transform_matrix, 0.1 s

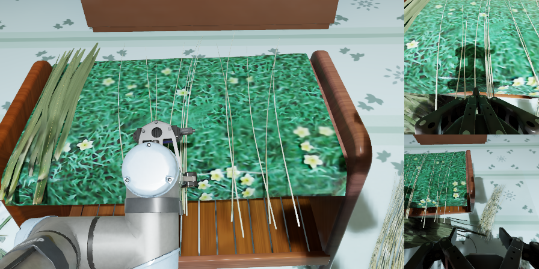R 378 -293 244, 48 1 -88, 0 -100 -1, 88. L 503 142 8, 56 8 -82, 13 -99 0, 2. Camera -15 8 662, 71 7 -70, 6 -100 -5
right matrix: 0.880 0.005 0.475 0.378 0.000 -1.000 0.011 -0.293 0.475 -0.009 -0.880 0.244; gripper: 0.088
left matrix: 0.815 0.132 0.564 0.503 0.107 -0.991 0.078 0.142 0.569 -0.004 -0.822 0.008; gripper: 0.002

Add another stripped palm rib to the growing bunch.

left matrix: 0.814 0.132 0.566 0.519 0.107 -0.991 0.078 0.120 0.572 -0.003 -0.820 0.040; gripper: 0.000
